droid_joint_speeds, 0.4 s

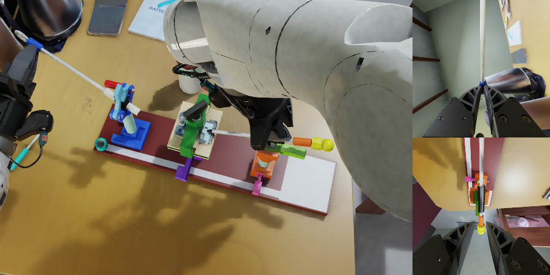R joints 35 -112 -66 -74 82 52 61, 399 -59 202, -7 -48 -87, 99 -12 -1, 22. L joints 59 -12 -12 -92 19 18 48, 503 389 198, 99 -16 7, 11 24 -97, 13. Camera 92 42 834, 40 4 -91, 11 -99 0

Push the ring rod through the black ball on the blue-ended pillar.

[0.00, 0.00, 0.00, 0.00, 0.00, 0.00, 0.00, 0.76, 0.15, -0.11, 0.04, -0.29, -0.20, 0.48, 0.16, 1.00]
